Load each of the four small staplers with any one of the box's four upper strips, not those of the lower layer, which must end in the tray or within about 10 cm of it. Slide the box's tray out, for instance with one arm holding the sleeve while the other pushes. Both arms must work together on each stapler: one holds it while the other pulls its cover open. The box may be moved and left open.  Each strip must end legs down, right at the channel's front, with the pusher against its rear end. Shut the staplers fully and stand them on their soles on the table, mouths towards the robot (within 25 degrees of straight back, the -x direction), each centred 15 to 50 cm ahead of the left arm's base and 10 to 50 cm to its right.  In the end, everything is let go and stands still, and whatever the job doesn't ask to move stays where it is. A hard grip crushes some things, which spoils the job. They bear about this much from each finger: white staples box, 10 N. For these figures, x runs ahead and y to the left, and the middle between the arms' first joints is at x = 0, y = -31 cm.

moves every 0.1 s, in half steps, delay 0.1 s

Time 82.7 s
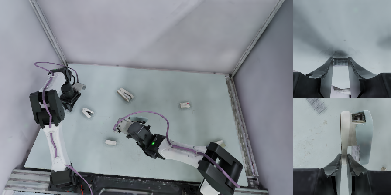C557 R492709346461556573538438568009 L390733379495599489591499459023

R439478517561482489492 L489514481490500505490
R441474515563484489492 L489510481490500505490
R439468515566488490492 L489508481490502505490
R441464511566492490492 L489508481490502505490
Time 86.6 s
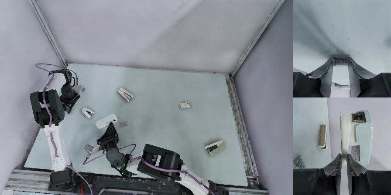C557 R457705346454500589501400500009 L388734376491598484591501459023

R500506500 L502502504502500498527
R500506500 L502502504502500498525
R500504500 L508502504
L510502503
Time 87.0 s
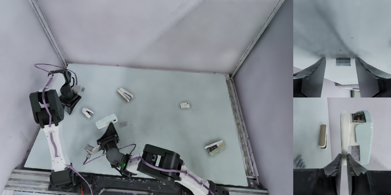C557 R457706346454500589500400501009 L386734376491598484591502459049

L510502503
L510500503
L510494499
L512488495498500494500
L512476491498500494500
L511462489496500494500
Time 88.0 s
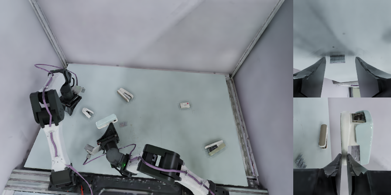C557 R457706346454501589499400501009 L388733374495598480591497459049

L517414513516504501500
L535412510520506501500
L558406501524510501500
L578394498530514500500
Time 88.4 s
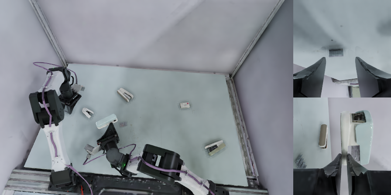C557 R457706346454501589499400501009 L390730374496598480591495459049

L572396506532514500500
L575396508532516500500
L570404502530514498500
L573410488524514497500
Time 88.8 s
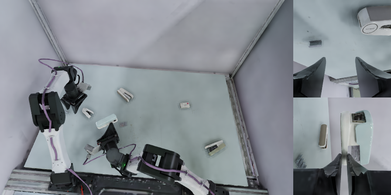C557 R457706346454501589499400501009 L401722371497599486588496452049

L591398477526520495500
L605384474528524495500
L614374468530526492500
L616370466530528490500
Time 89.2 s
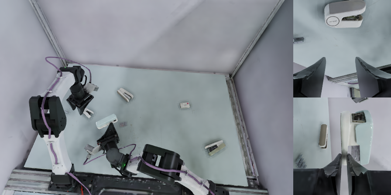C557 R457706346454501589499400501009 L413714367498600491582496443049

L614374460527528489500
L610380454523528487500
L602394456521526487500
L594402461521524487500
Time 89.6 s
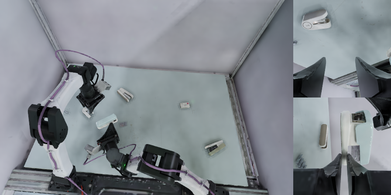C557 R457706346454501589499400501009 L431702363503600500572498431049

L582408470523522487500
L585412475525522485500
L589412477529524482500
L589414479529524482500
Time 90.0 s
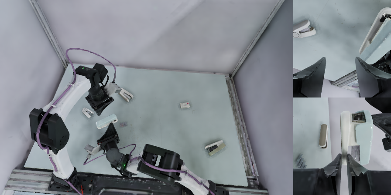C557 R457706346454501589499400501009 L444697358507600502563497422049

L585424479529522480500
L573434484527518483500
L561442489527514483500
L554448491525512483500
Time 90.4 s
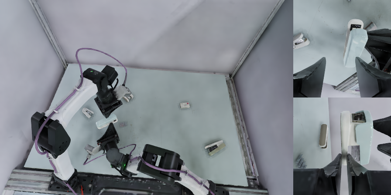C557 R457706346454501589499400501009 L455694354512599504553497415049

L546452492523510485500
L532454494521508487500
L526458497519506487500
L522462495517506487500
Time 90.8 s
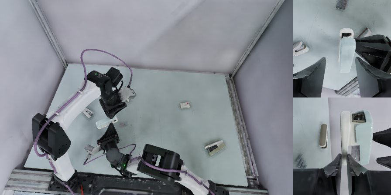C557 R457706346454501589499400501009 L460694353515599506549498413049

L522462495517506489500
L524464493519506489500
L526464495519506489500
L522462495519506489500
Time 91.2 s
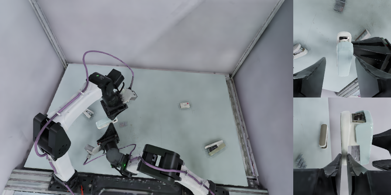C557 R457706346454501589499400501009 L461696352516599505548497412049

L518456499519504489500
L516452501519502489500
L514450501519502489500
L512448499517502489500
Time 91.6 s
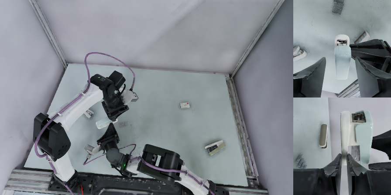C557 R457706346454501589499400501009 L462697352516599506547497412049

L512448499517502489500
L510452497515502489500
L508462502514502491500
L506478504508500496500
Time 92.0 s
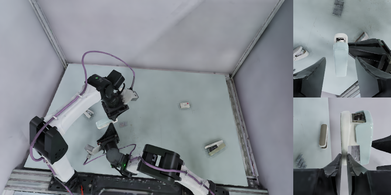C557 R457706346454501589499400501009 L463693351519597511546501411049

L504494504
L502502506
L502502506
L500502506
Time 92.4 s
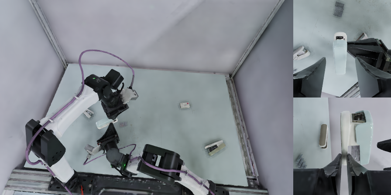C557 R457706346454501589499400501009 L464690351521597513546502411049

L500504506
L500506504
L500506504
L500506502
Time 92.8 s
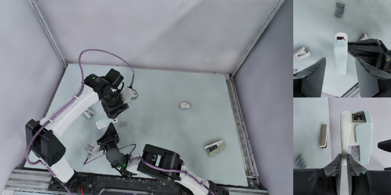C557 R457706346454501589499400501009 L464690352521597514546502411049

L498504502
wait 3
L500516504500502498500
L504530508500502496500
L504538506
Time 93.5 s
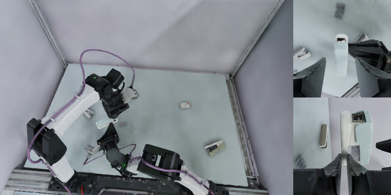C557 R457706346454501589499400501009 L465691352521597514546502411049

L500542498
L500540498
L500540498
L498536496496502498500
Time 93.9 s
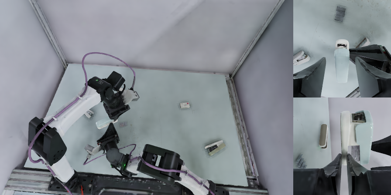C557 R457706346454501589499400501009 L465696353522597514546502411049

L495532490494502500500
L495522490494502500500
L495518490494502500500
L495516490494502500500
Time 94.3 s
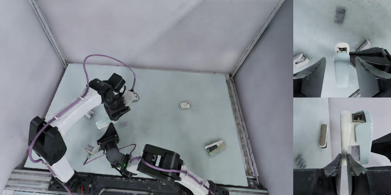C557 R457706346454501589499400501009 L465698353522597513546502411049

L493516490494502500500
L493516490494502500495
L493516490494502500495
L496514492496502500492
L496508496498502500492
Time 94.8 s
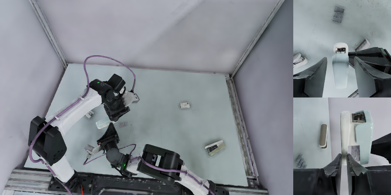C557 R457706346454501589499400501009 L465700352522597512546501411044

L496504500500502500492
L498500502500500500492
L498498502500500500492
L500498500500500500492
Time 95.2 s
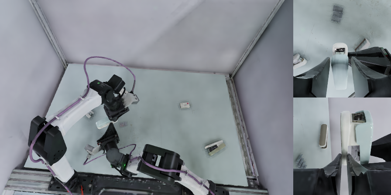C557 R457706346454501589499400501009 L465700352522597511545500411033

L500498500500500500492
L500498500500500500492
L500498498500500500492
L500498500500500500495
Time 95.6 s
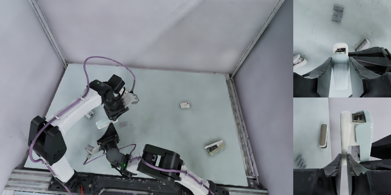C557 R457706346454501589499400501009 L465700352522597511545500411028

L500498498500500500495
L498494496498500500506
L496490492498500502500
L491484490
L489476487496500502500
L485466485
L481456481496502502500
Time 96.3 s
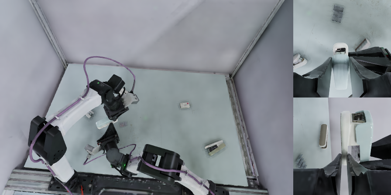C557 R457706346454501589500400501009 L465700352522597511545500411028

L473446475494502502500
R500506500 L464438472494504502500
R500506500 L452432467
R502506500 L444428461
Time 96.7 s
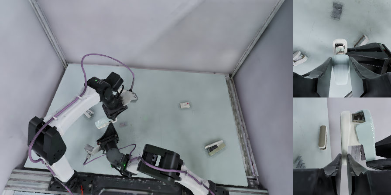C557 R457705346453500588501400500009 L463696351523597509545498410028

R502506502 L432428458502504504500
R504506502 L423428454504504506500
R504506502 L418438456504504506500
R504504504 L416452458504502508500
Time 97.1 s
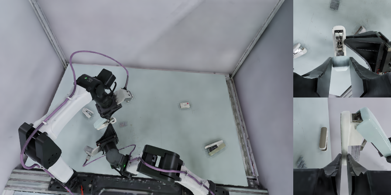C557 R456706345452501588500400501009 L458689348525596509544497410028

R504502502 L418472460503502510500
R504500502 L422486462503500510500
R504498502 L438494469503500510500
R504496502 L442498471501500510500
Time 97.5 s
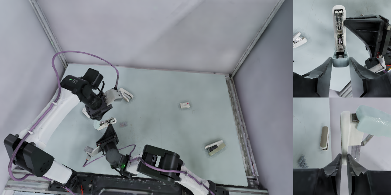C557 R456707345452502588498400501009 L449684344527596511544498410028

R504494502 L447502475501502512500
R502492502 L447506475499502512500
R500492502 L453506477499502512500
R500490502 L457508478499500514500
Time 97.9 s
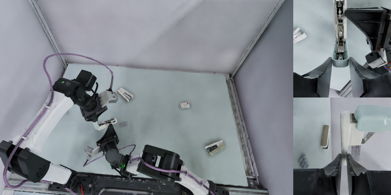C557 R456708345453503588496400502009 L445684342528595512544498410028

R500490502 L459510480497500514500
R498490500 L457512478497500514500
R498490500 L457514478497500514500
R498490500 L457516476495498514500
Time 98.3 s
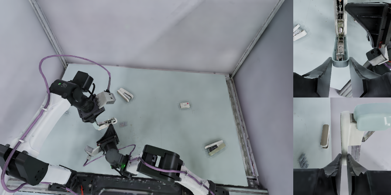C557 R457708345454503588496400502009 L443684341528595513545499410028

R498490500 L463516480495500514500
R498490500 L469514482495500512500
R498490500 L471512486495500512500
R498488500 L473512485495500512500
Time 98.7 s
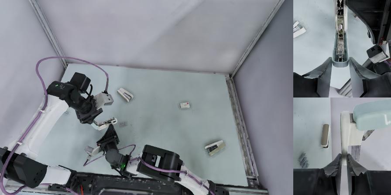C557 R457708345454503589496400502009 L441685340527595513545499411028

R496488500 L475512485495500512500
R496490500 L475512485495500512500
R496490498 L479510487495498512500
R496490498 L483508491497500510500
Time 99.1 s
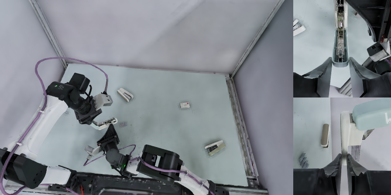C557 R457708345454503589497400502009 L439685339526596513545500411028

R496490498 L490506495496500506500
R496492498 L498504498
R494494498 L504500502
R494496498 L508500504
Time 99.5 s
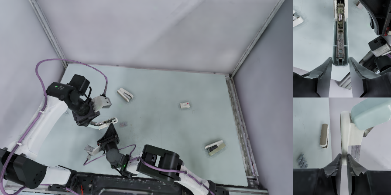C557 R457707345455501589499400501009 L436686337520597510545500411028

R494498496 L510500505
R494500496 L510500505
R494500498 L510500505
R496500498 L510500505
R496500500 L510500505
R496500498 L510500505
R496500500 L510500505
R496500498 L510500503
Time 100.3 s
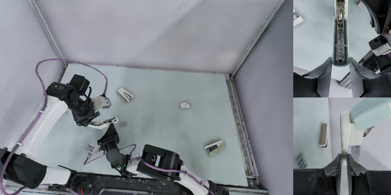C557 R458707346455501589500400501009 L436686338519598510545500411028

R496500500 L510498503
R496498498 L508498502
R496498498 L508498500
R496498498 L508498500
R496498498 L508498500
R496498498 L508498500
R496498498 L508498500
R496498498 L508498500
R496498498 L508498500
R496498498 L506498500
R496498498 L506498500
R496498498 L504498500
R496498498 L504498500
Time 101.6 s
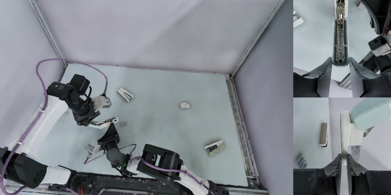C557 R458707346455501589499400501009 L436686338520597510545500411028

R496498498
R496496498
R496496498
R496496498
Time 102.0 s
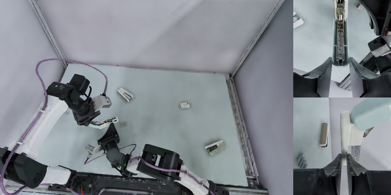C557 R458707346455502589499400501009 L437686338521597511545500411028

R498496498
R498496498
R498496498
R498496500 L498498498500500502516
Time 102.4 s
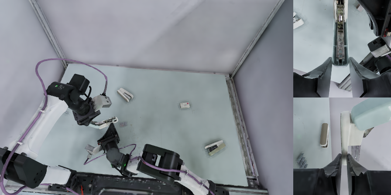C557 R458707346455502589498400501009 L437686338522597511545500411028

R498496500 L498498498500500502516
L494500498500500504513
R516518505498508494492 L480500501503500514500
R525540509495512488492 L476500501503500516500
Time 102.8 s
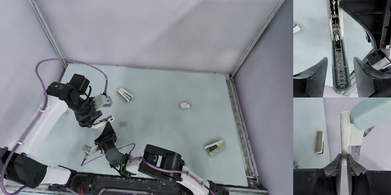C557 R454701345450497587505400499009 L440686338528596509545496411043

R525546509495512486492 L476500503503500516500
R523546509495510486492 L476500503503498514500
R520544507495508486492 L476494495501498514500
R514542503495506486492 L477488487497498510500
